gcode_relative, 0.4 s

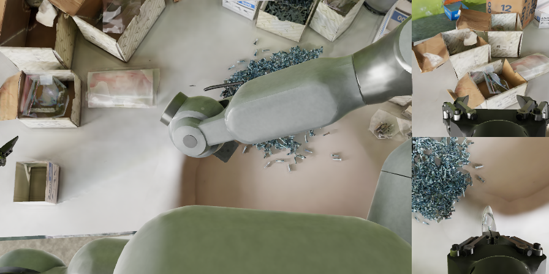R 339 35 94, 26 4 -97, -84 51 -20, 2. L 288 464 145, 75 -28 -61, -37 -93 -3, 89. Camera 107 -3 1021, 22 2 -98, 7 -100 0

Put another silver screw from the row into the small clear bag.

T1 G91 G1 X0.0 Y0.1 Z-0.2 A0.0 B0.0 C0.1 S0.0
